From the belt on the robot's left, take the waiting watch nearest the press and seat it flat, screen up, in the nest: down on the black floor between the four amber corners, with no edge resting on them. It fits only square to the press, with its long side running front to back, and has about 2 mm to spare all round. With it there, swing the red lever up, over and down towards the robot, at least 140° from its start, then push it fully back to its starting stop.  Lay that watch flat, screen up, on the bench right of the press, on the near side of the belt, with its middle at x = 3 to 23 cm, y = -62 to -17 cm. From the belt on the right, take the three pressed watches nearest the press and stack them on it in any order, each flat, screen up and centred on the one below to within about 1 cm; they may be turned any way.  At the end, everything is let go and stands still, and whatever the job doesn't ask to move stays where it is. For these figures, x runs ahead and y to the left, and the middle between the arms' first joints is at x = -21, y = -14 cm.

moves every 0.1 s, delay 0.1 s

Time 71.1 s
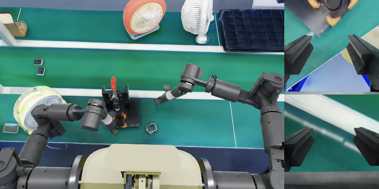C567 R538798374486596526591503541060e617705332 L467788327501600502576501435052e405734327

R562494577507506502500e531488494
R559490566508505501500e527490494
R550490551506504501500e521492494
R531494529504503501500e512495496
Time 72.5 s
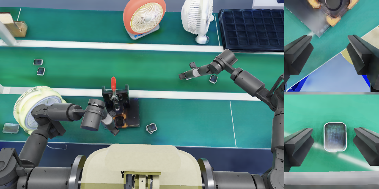C567 R570804409486591539594500533060e631704329 L467788327501600502576501435052e405734327

hold
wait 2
R499499501500500500492
R499498502500500500492
R499499501500500500485
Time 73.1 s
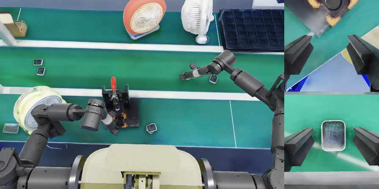C567 R570805409487591539594500533056e631705329 L467788327501600502576501435052e405734327

R500500500500500500485
R500500500500500500485
R500500500500500500485
R500500500500500500485
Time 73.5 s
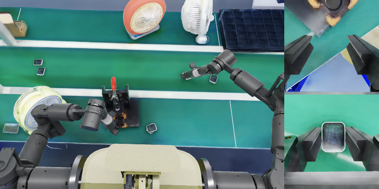C567 R570805409487591539594500533036e630705329 L467788327501600502576501435052e405734327

R500500500500500500485
R500500500500500500492
R500500500500500500492
R500500500500500500492
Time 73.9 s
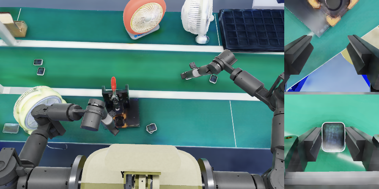C567 R570805409487591539594500533036e630704329 L467788327501600502576501435052e405734327

hold
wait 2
R498490497502496498490
R495481493505492496490
R487475482506491495490
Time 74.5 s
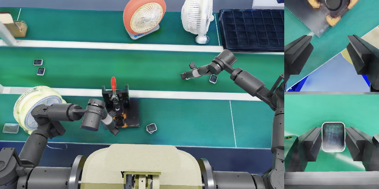C567 R568801408486590541593497537036e631703329 L467788327501600502576501435052e405734327

R481473471506491495490
R489484483503494497490
R498496497
hold
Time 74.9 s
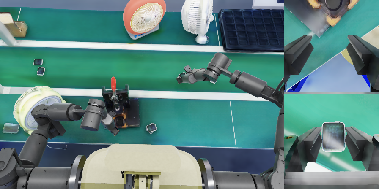C567 R562793401486588545588490546036e633696329 L467788327501600502576501435052e405734327

hold
hold
R483500488500498501490e494500502
R443501456497491502490e477501508
R406501416495484502490e457502512
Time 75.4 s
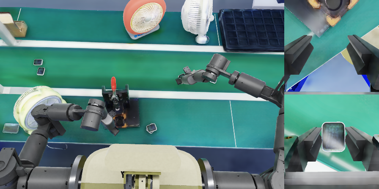C567 R557794396485589543587491548036e630696330 L467788327501600502576501435052e405734327

R396498387495480503490e445502512
R410495378495478502490e443501509
R438495392496481501490e449500504
R467496431498488501490e468500501
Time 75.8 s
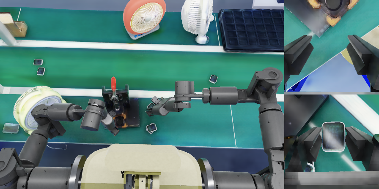C567 R516792350470591529570500571036e610697335 L467788327501600502576501435052e405734327

R489498474500495500490e487500500
R498500496
hold
hold
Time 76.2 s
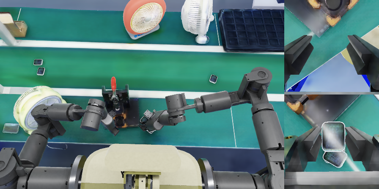C567 R510791337468591526565501576036e603697335 L467788327501600502576501435052e405734327

hold
R509508496e506504500
R524523484e515511499
R526524480e515513498
R512511490e507507499
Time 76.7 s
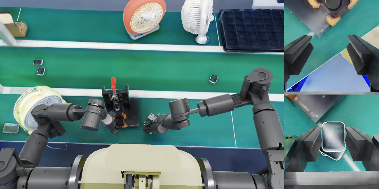C567 R516797334469591527565500576036e606699335 L467788327501600502576501435052e405734327

R502502498
hold
hold
hold
R500500500500501500523
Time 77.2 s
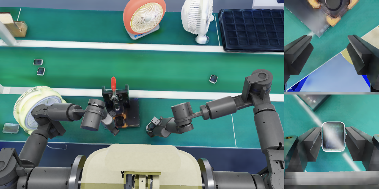C567 R519799332469591527565500576036e608701335 L467788327501600502576501435052e405734327

R500500500500501500523
R500500500500500500518
hold
hold
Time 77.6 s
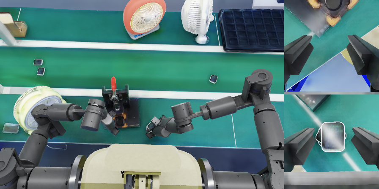C567 R519799332469591527565500576056e608700335 L467788327501600502576501435052e405734327

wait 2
R499492503497503499500
R499484506494505499500
R498480517493506499500
R498478526492506498500
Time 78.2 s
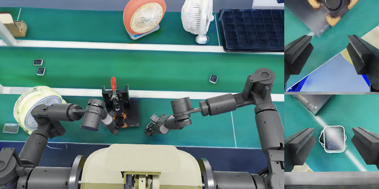C567 R518795334471593523569504573056e608698335 L467788327501600502576501435052e405734327

R499487517496504499500
R500497504
hold
hold
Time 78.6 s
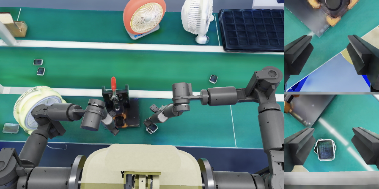C567 R517789341473594520572506569056e610695335 L467788327501600502576501435052e405734327

hold
R504500511500504500500e504501500
R518501540500514500500e513502499
R542503574500526499500e526503497
R569505596501535498500e535504495
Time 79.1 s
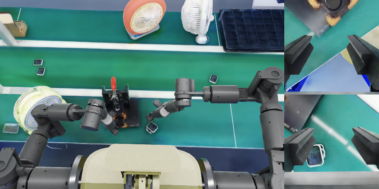C567 R524791352477594523582506557056e613695334 L467788327501600502576501435052e405734327

R597507602501541498500e541505492
R620507595500544498500e543504489
R632507575499543497500e541504487
R627506552499538497500e535503486
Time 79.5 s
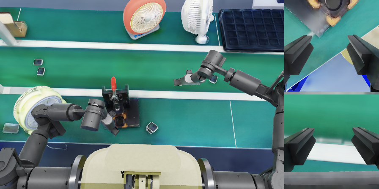C567 R569793393498595532600503499056e630697330 L467788327501600502576501435052e405734327

R604504530499530498500e528502488
R564502513500518499500e517501492
R523501504500506500500e506500497
R504500501
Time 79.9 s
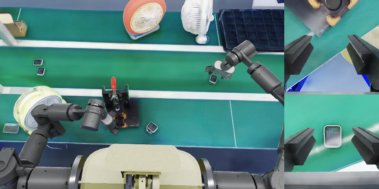C567 R607795404512595529592500462056e640698326 L467788327501600502576501435052e405734327

hold
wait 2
R499511500e497505501
R498530500e493516501
R498533499e493518501
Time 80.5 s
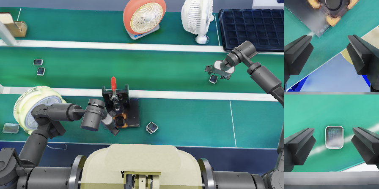C567 R606800404511595529592501462056e640700326 L467788327501600502576501435052e405734327

R499517499e496509500
R499503500
hold
hold
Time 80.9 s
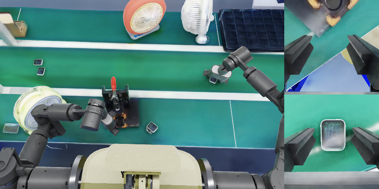C567 R607806403512595528592500462056e638703326 L467788327501600502576501435052e405734327

hold
R501498501500500500492
R501497502500500500492
R500498502500500500485
R501500500500500500485
R500500500500500500485
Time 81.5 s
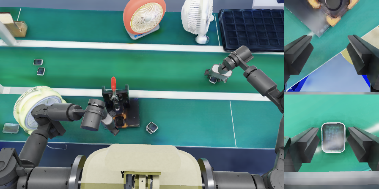C567 R607805404512595529592500462037e638703326 L467788327501600502576501435052e405734327

R500500500500500500485
R500500500500500500492
R500500500500500500492
R500500500500500500492
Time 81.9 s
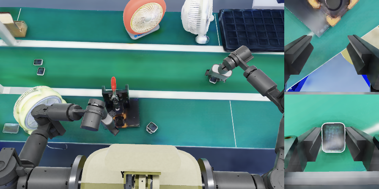C567 R607805404512595529592500462036e638703326 L467788327501600502576501435052e405734327

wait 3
R496492497499497496490
R492483495497494493490
R481477489497493493490
R473475483497493493490
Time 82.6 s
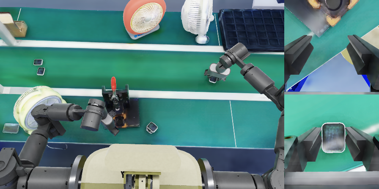C567 R603798402517595527594492468036e635700328 L467788327501600502576501435052e405734327

R483486490499495496490
R496496498
hold
hold
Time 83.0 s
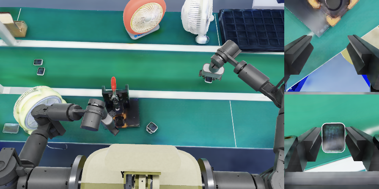C567 R597794399519594527596489473036e631697330 L467788327501600502576501435052e405734327

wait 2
R485500497500498501490e494500502
R446499485500491502490e480500506
R403497465500483503490e463500510
R376494443500477505490e451499511
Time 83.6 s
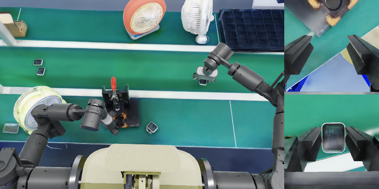C567 R576794392513595529598491485036e622697332 L467788327501600502576501435052e405734327

R372492421500474505490e444498508
R385491406500473505490e442498504
R409491404500475504490e447497500
R437493419500480503490e457497498
